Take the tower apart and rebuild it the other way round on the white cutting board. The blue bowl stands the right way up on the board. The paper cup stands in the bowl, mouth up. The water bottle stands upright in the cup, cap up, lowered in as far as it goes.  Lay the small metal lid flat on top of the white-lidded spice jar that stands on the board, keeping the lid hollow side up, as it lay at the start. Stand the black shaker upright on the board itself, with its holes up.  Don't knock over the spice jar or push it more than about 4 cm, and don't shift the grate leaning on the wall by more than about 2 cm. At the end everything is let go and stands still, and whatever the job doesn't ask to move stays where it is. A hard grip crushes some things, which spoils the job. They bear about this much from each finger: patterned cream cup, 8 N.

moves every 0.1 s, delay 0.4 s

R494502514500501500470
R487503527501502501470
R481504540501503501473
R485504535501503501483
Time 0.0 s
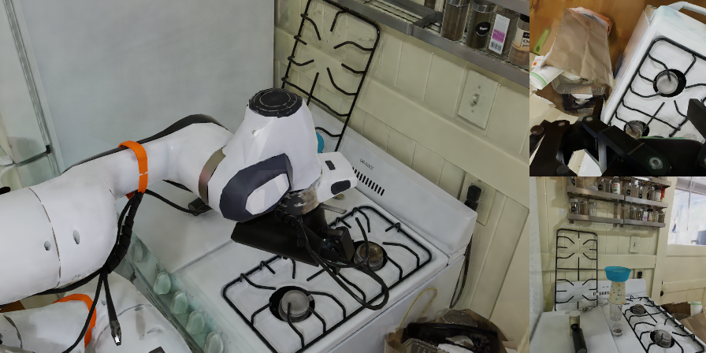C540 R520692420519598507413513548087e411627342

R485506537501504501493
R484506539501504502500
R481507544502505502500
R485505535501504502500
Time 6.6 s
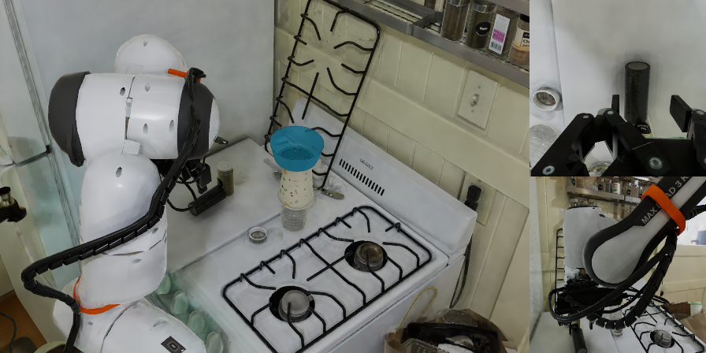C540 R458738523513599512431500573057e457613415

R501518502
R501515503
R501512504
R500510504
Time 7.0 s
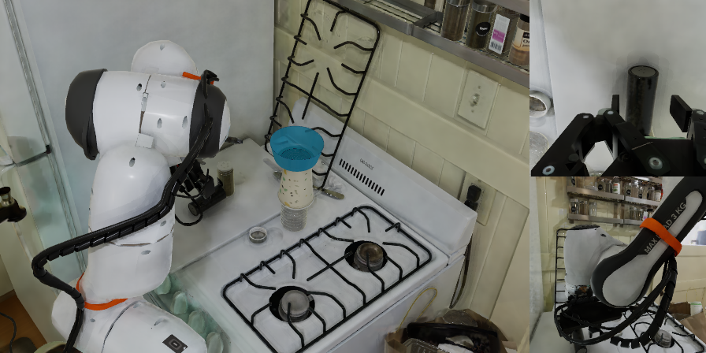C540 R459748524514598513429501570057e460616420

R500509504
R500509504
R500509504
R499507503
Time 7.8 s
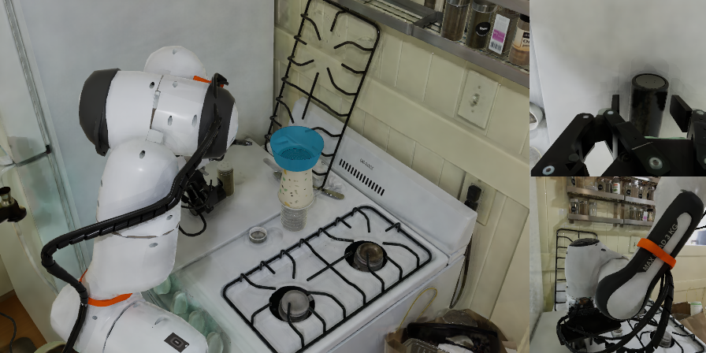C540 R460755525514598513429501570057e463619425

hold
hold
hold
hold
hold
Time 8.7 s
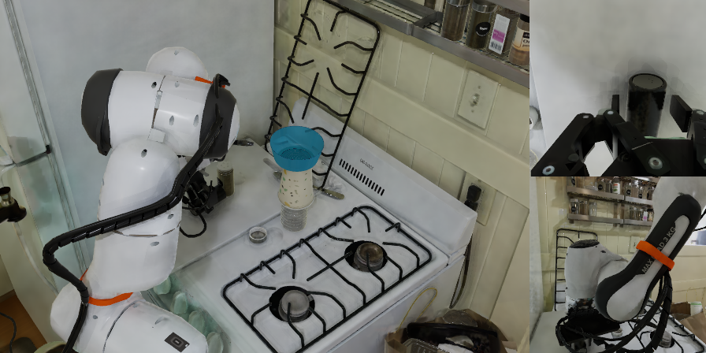C540 R460756526514598514429500570057e463619426

R495486494500500500490
R490471489500500500490
R485456484500500500490
R483444478
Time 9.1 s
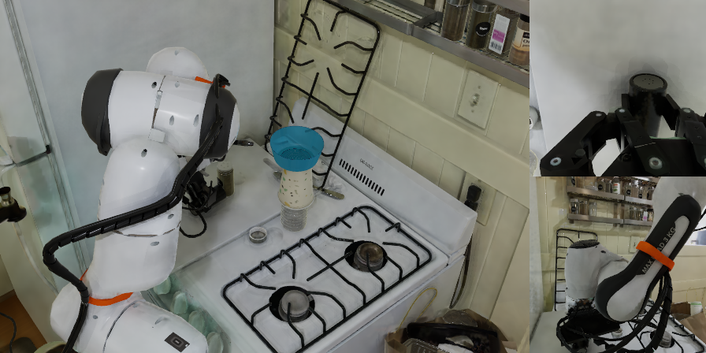C540 R460756526514598514429500570039e463619426

R491453477
R498467479498499497490
R503482481498499498490
R504492485
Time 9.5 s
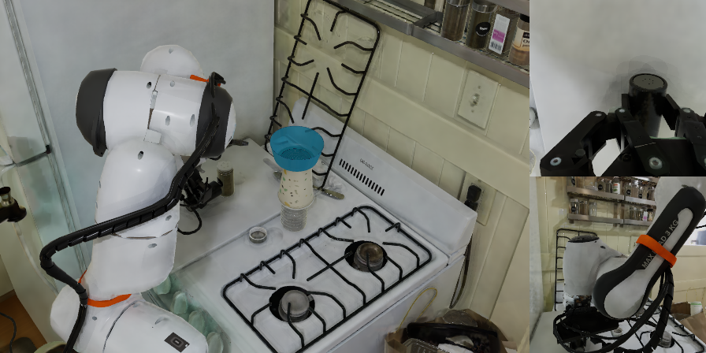C540 R456751526512598515429498571039e461618424

R503495488
R502495490
R502494492
R501494494
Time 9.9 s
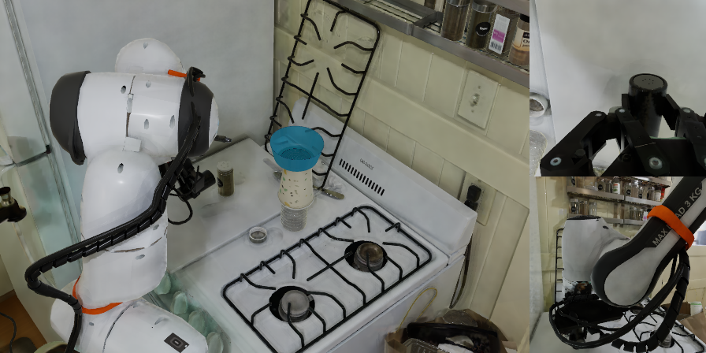C540 R454742524514598517429498571039e456613416

R500495496
R499497498
hold
hold
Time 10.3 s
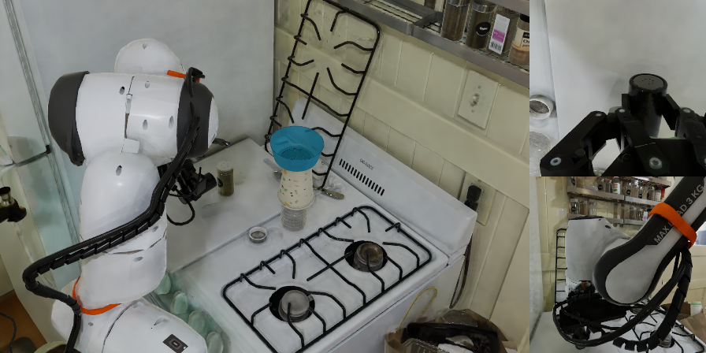C540 R455742521513598515429499570039e456612415

R501502501
R501502502
R500502502
R500502502
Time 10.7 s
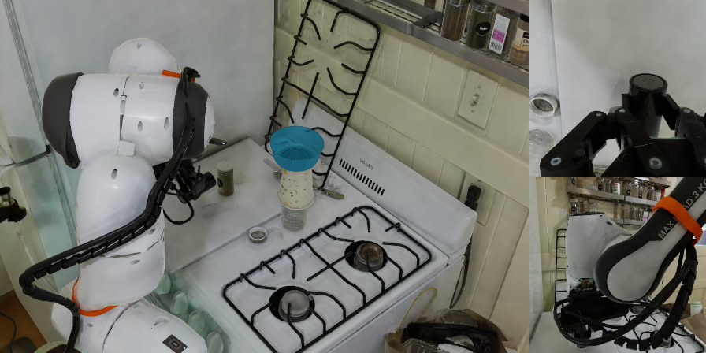C540 R455741520514598515429500570039e455612413

R499501502
R499501502
R500501502
R499501502
R499501502
R500501502
R499501502
R499501502
R500501502
R500501502
R500500502
R500500502
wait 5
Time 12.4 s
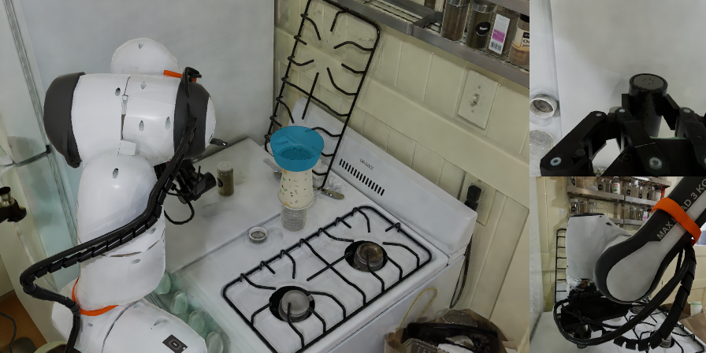C540 R455741520514598514429500570039e456612414

R494496499500504506490
R489491497500509513490
R485487496500513519490
R485482495500514521490
R487480493500515521490
R487480491499515520490
R486481489498515520490
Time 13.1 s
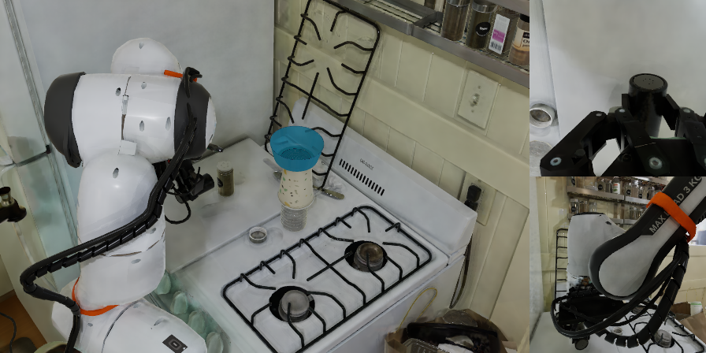C540 R453741520506599513433494574039e456612413

R485482489498515520490
R485483489498515521490
R485484490498515521490
R485485490498515521490
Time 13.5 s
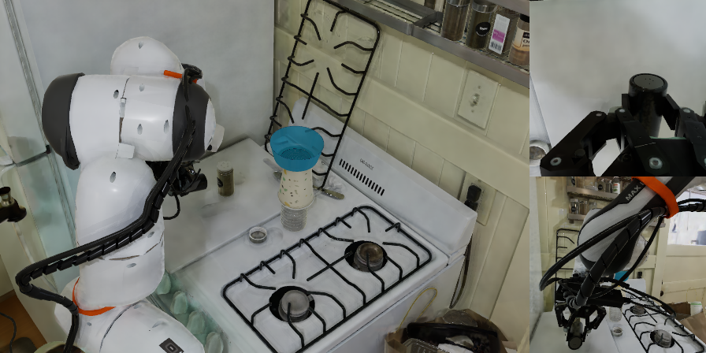C540 R448737521484598514449480584039e456611411

R485486491498515521490
R485487491498515522490
R485488491498515522490
R485491491498515522490
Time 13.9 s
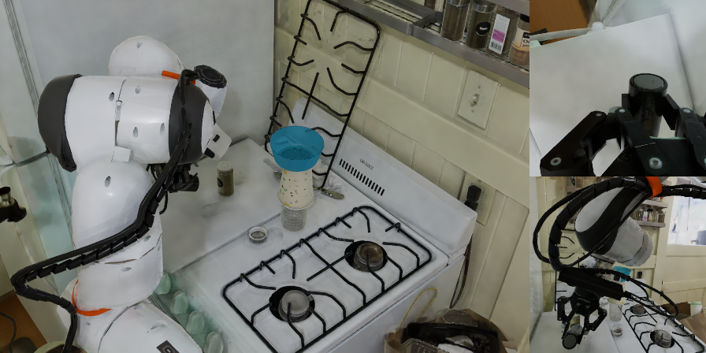C540 R443733520464592517469471591039e455610409

R485492492497515522490
R484495493497515522490
R484496495497515522490
R483500497498515522490
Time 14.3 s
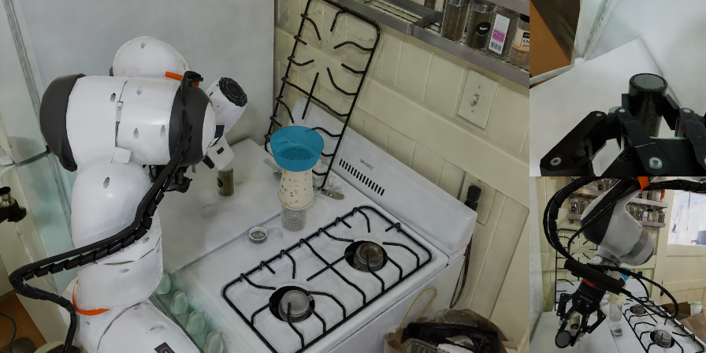C540 R438730521446581524491467594039e456610409

R483503499498515523490
R483506501497515524490
R483508503497515524490
R484509505497515525490
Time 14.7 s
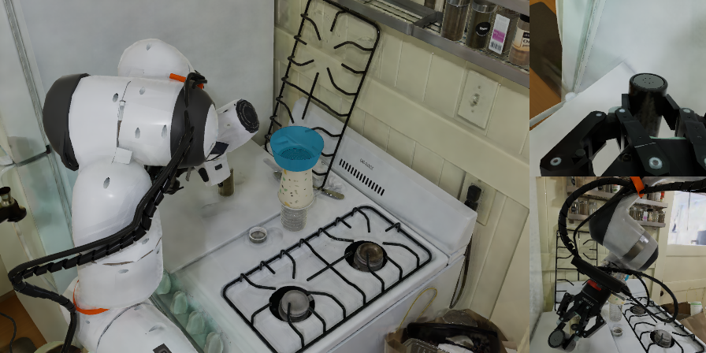C540 R433728521434567532514469594039e457610409

R483509506498515525490
R483509507498516525490
R483509507498516525490
R484514506498515525490
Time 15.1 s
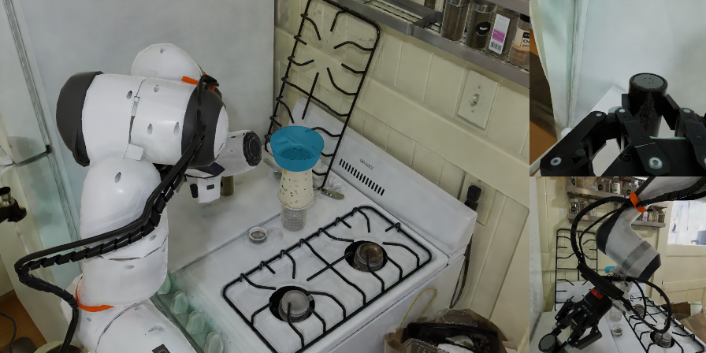C540 R428729523426552543535476590039e461612412

R485517506498514523490
R489514503498510518490
R493515501499506512490
R496512500499503508490
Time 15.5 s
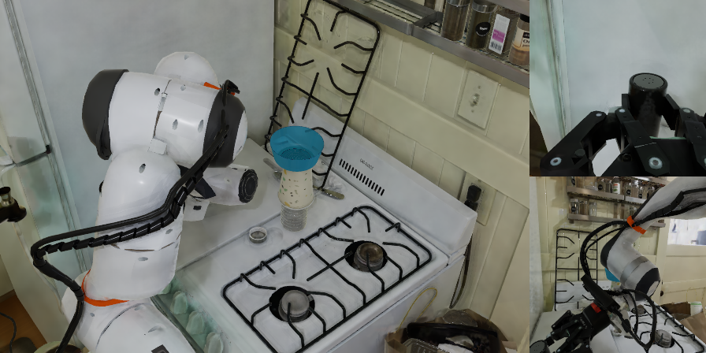C540 R423732526424534555554487583039e467616418

R499510501500502505490
R499508501500501504490
R500507500500501504490
R500507500500501503490
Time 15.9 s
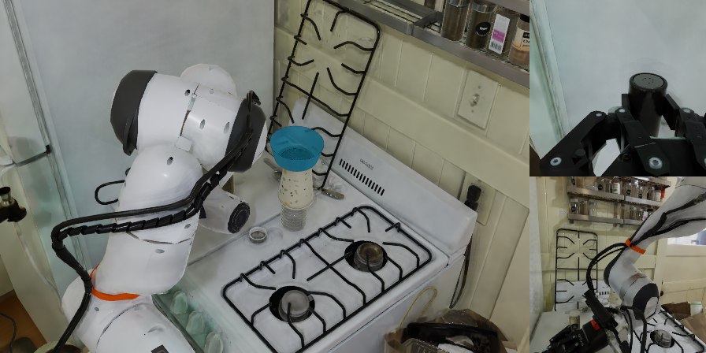C540 R420738527425524562563497577039e474621424

R500508499500501503490
R500508499500501503490
R499506499499501503490
R499503499499501503490
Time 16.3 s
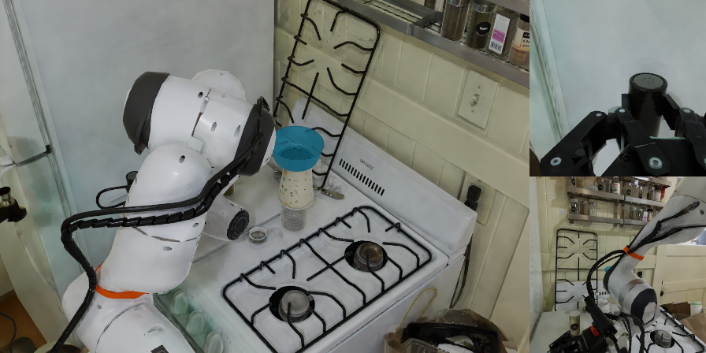C540 R420741528425522562564498577039e477624427

hold
hold
R499499498
R499499498
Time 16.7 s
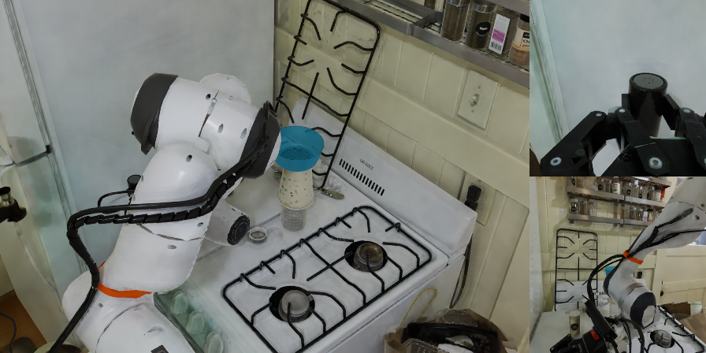C540 R420744528425522563564498577039e478626429

R499499498
R499499498
R499499498
R499499498
R500499498
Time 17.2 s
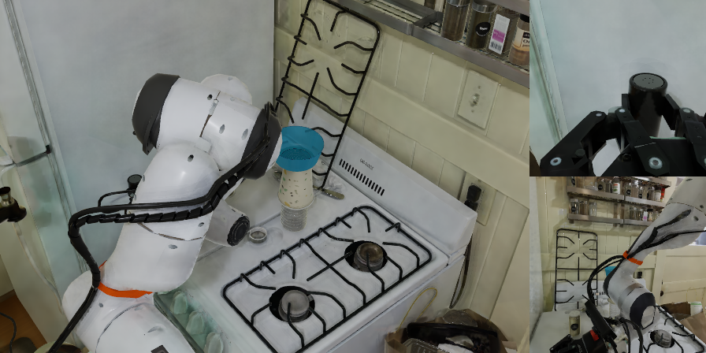C540 R420744528425521563564499576039e479627429

R500499498
R500499498
hold
hold
R501499498500500500520
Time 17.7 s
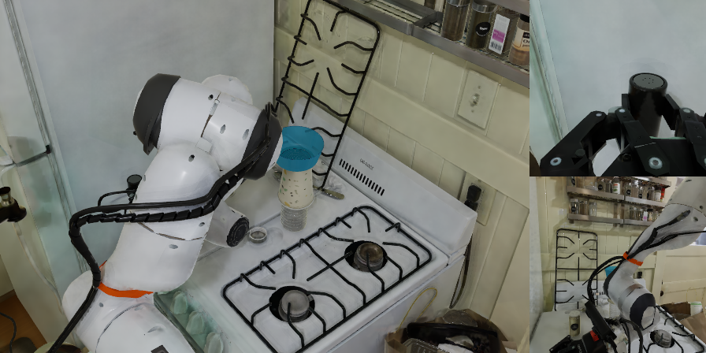C540 R419744528425521563565500576039e479627429

R501498498500500500520
R511484490500500499519
R521470481500499499510
R534457476500497495500
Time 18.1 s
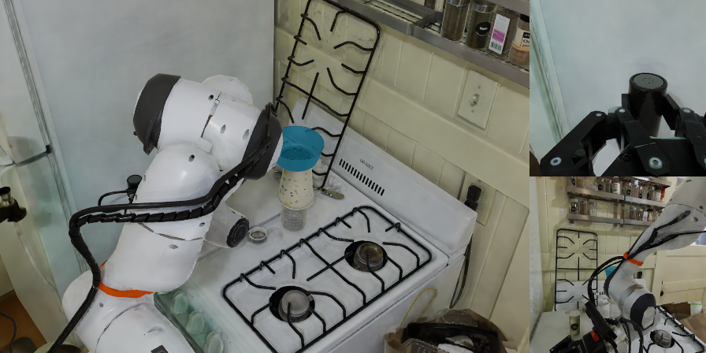C540 R419744528425520563565501576039e479627429

R543449471499495489500
R547449475498491482500
R547452479498489476500
R547455483498488473500
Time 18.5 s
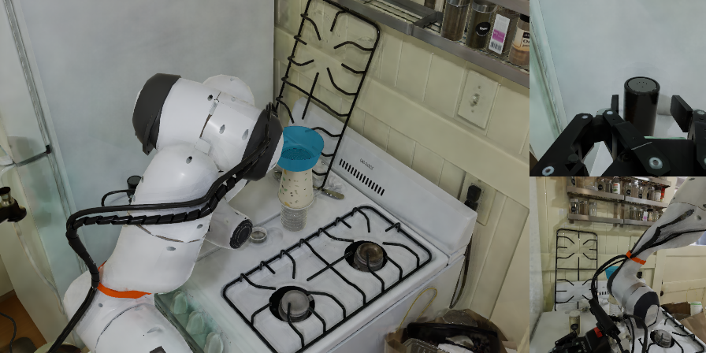C540 R423741526426519564565501576058e478624426

R548458486498488471500
R550460489498488471478
R552461492498488472478
R554462493498488472481
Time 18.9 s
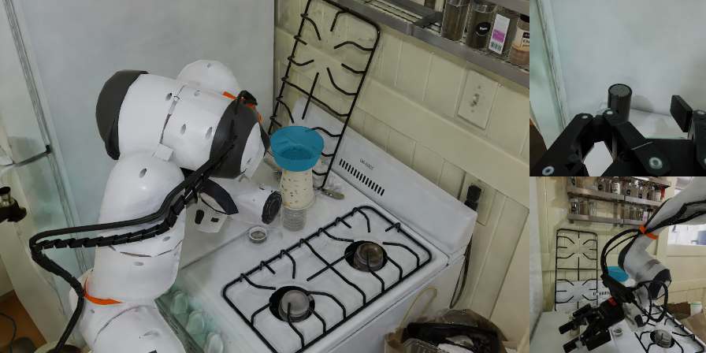C540 R438727522424529558559492580058e469614413

R555463493498488473491
R552466492499489475500
R549469492499489477500
R542474492499490481500
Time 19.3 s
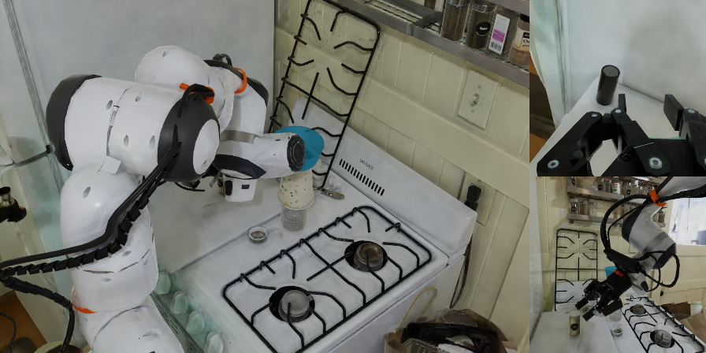C540 R452716518429551548545479587041e458608402

R541475492499491482500
R543476492500491482500
R541477492500491482500
R542476491500490482500
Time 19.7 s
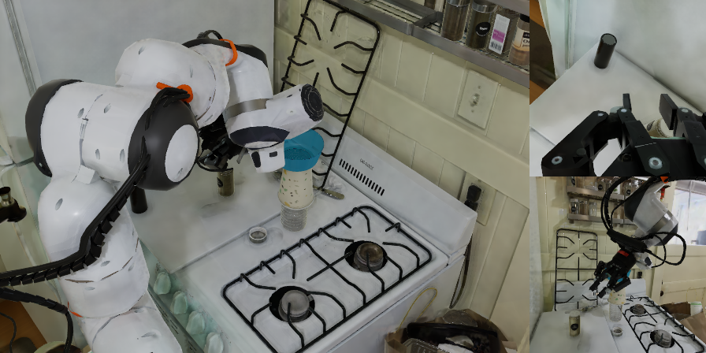C540 R468708515439568540529472591036e453607398

R543475490500490481500
R543476490500490482500
R544476488500489481500
R545476487500488481500
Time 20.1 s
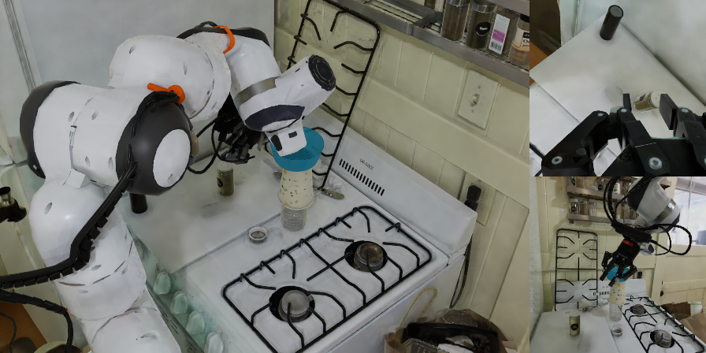C540 R479702512448578535517469594036e451606396

R544477488500488482500
R545477487500488482500
R546477486500488481500
R545478487500489482500
